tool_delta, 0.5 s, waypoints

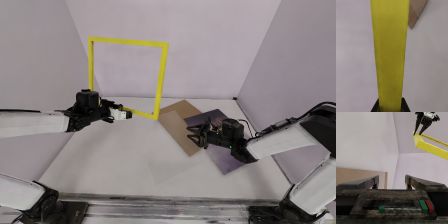R 110 461 383, -85 24 47, -17 -97 19, 44. L -241 411 500, 37 44 82, -15 90 -42, 20. Camera 590, 1 66 76, 100 -1 0

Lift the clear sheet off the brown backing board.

R516460442516462511501 L445474458476479490480
